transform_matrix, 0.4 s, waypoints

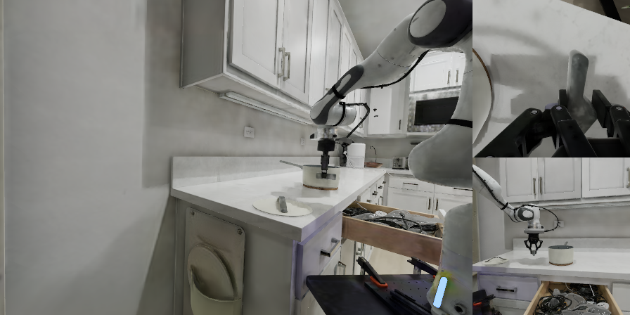R 496 66 91, -2 1 -100, -85 52 3, 30. Camera -343 581 192, 99 -11 -4, -11 -99 4
matrix: -0.523 -0.852 -0.022 0.496 -0.852 0.523 0.014 0.066 0.000 0.026 -1.000 0.091; gripper: 0.030

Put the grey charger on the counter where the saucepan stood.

matrix: -0.624 -0.781 -0.008 0.507 -0.781 0.624 0.000 0.211 0.005 0.006 -1.000 0.068; gripper: 0.000
